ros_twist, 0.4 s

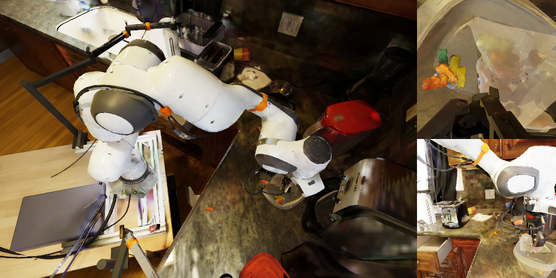R 579 -186 303, 14 13 -98, 56 80 19, 44. Camera 229 -403 1067, 11 51 -85, 98 -21 0

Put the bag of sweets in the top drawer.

twist: {linear: {x: -0.090, y: 0.120, z: 0.092}, angular: {x: 0.00, y: 0.02, z: 0.34}}
gripper: {position: 0.004}
